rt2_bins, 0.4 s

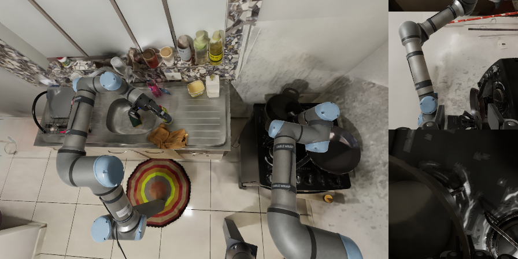R 746 -473 135, 10 10 -99, -84 -53 -14, 8. L 597 151 316, -34 -93 -13, 4 12 -99, 50. Camera 349 -131 1118, 26 16 -95, 24 -97 -10

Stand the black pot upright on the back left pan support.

0 128 128 125 128 128 128 255 128 128 128 128 128 128 108
